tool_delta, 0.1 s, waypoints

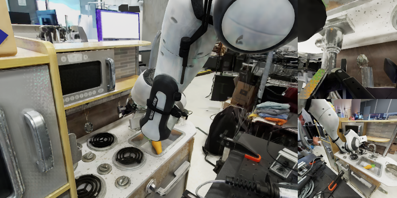R -70 366 736, -27 69 67, -90 6 -43, 60. Camera 552, 2 37 93, 100 -4 0

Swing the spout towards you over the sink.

R483498515501500498501
